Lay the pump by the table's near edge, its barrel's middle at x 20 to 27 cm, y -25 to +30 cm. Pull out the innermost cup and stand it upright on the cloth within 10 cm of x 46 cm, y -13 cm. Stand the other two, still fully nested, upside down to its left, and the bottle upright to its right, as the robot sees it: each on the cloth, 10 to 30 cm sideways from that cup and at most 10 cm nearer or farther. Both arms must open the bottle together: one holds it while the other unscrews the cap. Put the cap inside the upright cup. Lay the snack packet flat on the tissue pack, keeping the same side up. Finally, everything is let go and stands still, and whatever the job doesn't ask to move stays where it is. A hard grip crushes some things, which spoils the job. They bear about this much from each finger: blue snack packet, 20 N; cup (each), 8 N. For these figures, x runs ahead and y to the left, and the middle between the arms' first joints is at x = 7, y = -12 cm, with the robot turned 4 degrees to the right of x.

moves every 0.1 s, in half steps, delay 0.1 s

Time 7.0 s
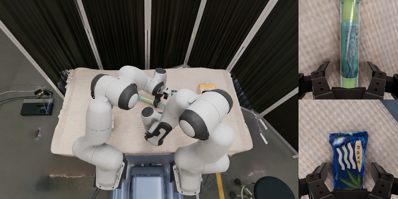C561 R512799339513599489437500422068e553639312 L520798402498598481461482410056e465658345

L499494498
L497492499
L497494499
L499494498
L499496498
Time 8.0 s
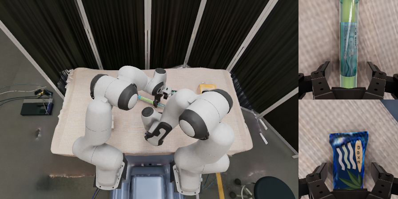C561 R512799339513599489437499422068e553639312 L519797402498598482461482410056e465657344

R500498500500500500481 L502500499499500498460
R502500499500500500484 L502500499499500498460
R502500499500500500493 L500500500499498498460
R502500499 L500500500500498500464
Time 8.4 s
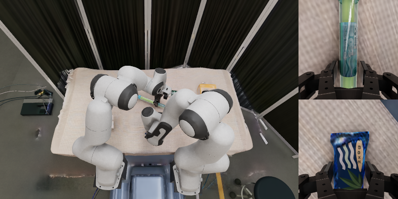C561 R511799339513599489437499422049e553639312 L519797402499598481460482410027e465657344

L500500500500500500473
L500502500500500500474
L500500500500500500474
L500500500500500500474
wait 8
R502470499 L500482500
R502442499 L500464500
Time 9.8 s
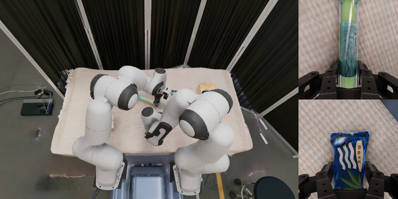C561 R511799338513598488436499423049e552639309 L519797402499598481461482410026e465657343

R531410517502504499500 L497436490500498500490
R567386539507508496500e467476248 L493414481498496501490
R596394557513512495500e478488269 L486426460498492501490
R605408561516514495500 L481446444498488501490
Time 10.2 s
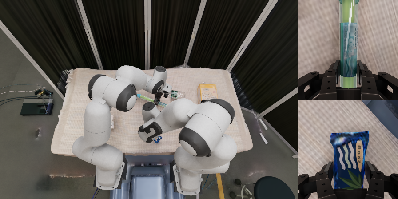C561 R514787341511598482431495427049e550636293 L520789401500598482462483409026e463653340

R607430551514514496500 L476470431498486501490
R584458529509512499500 L477486441497486502490
R582468526504512500500 L481494444498486501490
R583472527503514501500 L485496446502484499490
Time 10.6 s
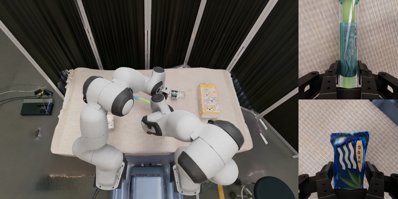C561 R526779348512598486426499433049e549636277 L516786392500598480466481408026e461648333

R592470534503518501500 L487496443502482499490
R580474529503514501500 L489494453503486501490
R583476530504514500500 L490492452503486501490
R587476533503514498500 L489490451503486501490
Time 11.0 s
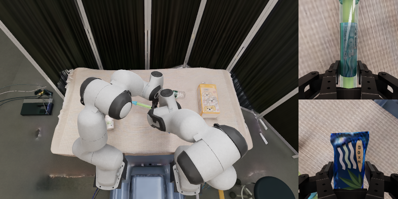C561 R536775353509598485420498441049e550636275 L514787385500598480471481406026e460645329

R595474539503516498500 L490492443504484500490
R579478532503512498500 L491492454504486500490
R579476535502512499500 L492492451504486500490
R578476538502514499500 L493490448503486501490
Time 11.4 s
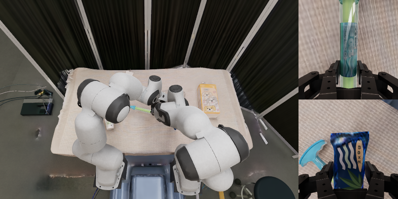C561 R547773358509598485414500448049e549636276 L512787377502598480476481405026e459643325

R585474543502516499500 L492490442502486499490
R570480536501512502500 L496490454503488501490
R572482536501512502500 L495490452504488500490
R573486538499514503500 L496492449504488500490
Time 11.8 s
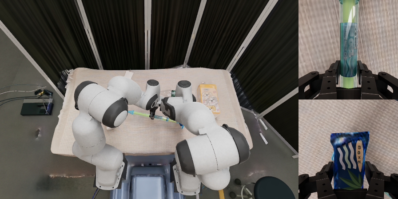C561 R558769364508599485410501456049e550635278 L510787370502598480480480404026e457641320

R582486545498516501500 L496492442504486500490
R566490538498514501500 L498492453504488500490
R567494539498514504500 L499490452504488500490
R568494541498516504500 L500490449504488500490
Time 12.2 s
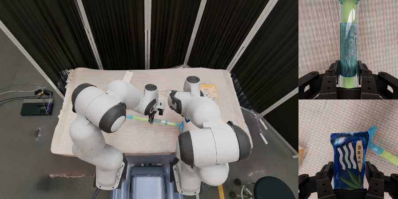C561 R569767369507599485407501464049e552635283 L508788362504598480484481403026e457639315

R579494547499520503500 L499490443503488501490
R565494539499516503500 L500490453503490501490
R566496540498518501500 L501490451504490500490
R569498543498518501500 L501490451504490500490
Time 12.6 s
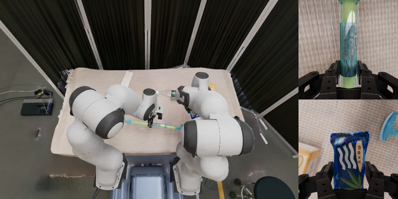C561 R580766374505599484404501472049e556634290 L506788354504598479488480403026e456637310

R577496548498520501500 L500490442504488500490
R563498540499516503500 L502490452505490501490
R565502543499518503500 L501490451505490501490
R569504546499520503500 L503490450504490500490
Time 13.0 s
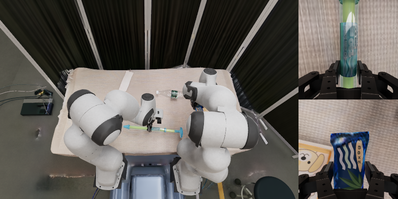C561 R590766380504599484402501481049e562635296 L505788347505598480492480402026e455636305

R576506550498522501500 L502490443504490500490
R562506542499516503500 L503490454504492500490
R566508545499516503500 L503496454504492500490
R569512546499518503500 L503502454504492500490
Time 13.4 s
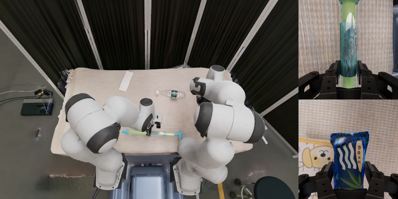C561 R600767385502599484400500491049e570636303 L503788339506598480496480402026e454635300

R572510548498520501500 L505506453504492500490
R563510544499516503500 L505506458504492500490
R547520537499512503500 L509512472504494500490
R532528530501508502500 L511518484
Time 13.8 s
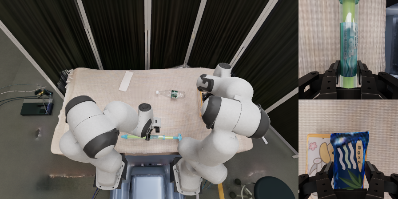C561 R610769390500599483400500500049e577638309 L502790333506598481499481402026e454635298

R521530525500506500500 L517522493
R518528522 L519524493
R515522521504504500500 L521526492
R515516521504504500500 L521524492
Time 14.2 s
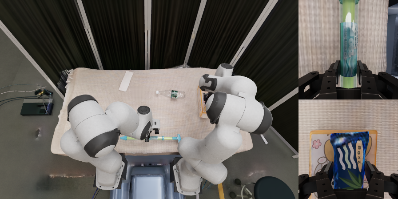C561 R613774391499598481400500503049e582641313 L501793333506598483500483401026e455636299

R515514521506502499500 L524524493
R515512521506502499500 L524522493
R515512521506502499500 L526520494
R512510521506502499500 L527518495
